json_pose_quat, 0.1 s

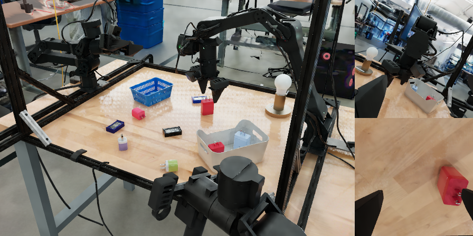R 27 -81 106, 4 -6 -100, 60 80 -2, 79. L 12 222 244, 3 -98 19, -89 6 45, 80. Camera -984 -504 647, 76 41 -50, 48 -88 0
{"right": {"position": [0.027, -0.081, 0.106], "rotation": [0.026, 0.313, 0.949, -0.021], "gripper": 0.079}, "left": {"position": [0.012, 0.222, 0.244], "rotation": [0.651, 0.549, -0.323, 0.413], "gripper": 0.080}}

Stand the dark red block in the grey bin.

{"right": {"position": [0.074, -0.057, 0.104], "rotation": [0.001, 0.350, 0.937, -0.008], "gripper": 0.080}}
